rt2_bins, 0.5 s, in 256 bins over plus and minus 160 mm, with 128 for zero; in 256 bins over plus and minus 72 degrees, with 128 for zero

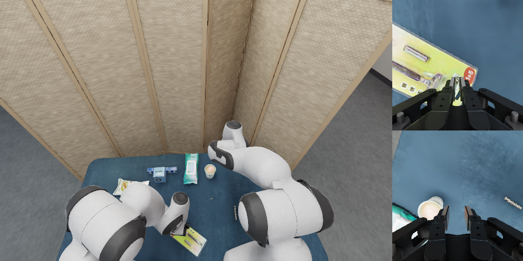R 489 -238 221, 0 0 -100, -91 -41 0, 25. L 201 67 34, -15 13 -98, 16 98 10, 7. Camera -69 -28 1145, 67 -4 -74, -8 -100 -1

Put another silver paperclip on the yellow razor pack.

0 128 128 128 128 128 128 179 128 128 128 128 128 128 255
